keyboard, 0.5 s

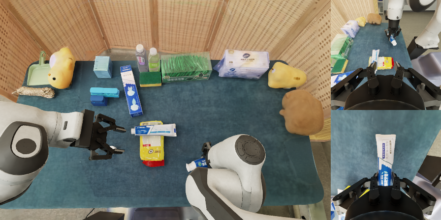R 166 743 61, -8 100 -1, 25 1 -97, 38. L -141 593 119, 71 71 0, 0 -1 -100, 57. Camera 831, 1 93 35, 100 -1 0

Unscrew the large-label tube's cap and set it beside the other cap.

R> a45 r26 w21 k2 e5 j12 x38 L> d14 r2 w1
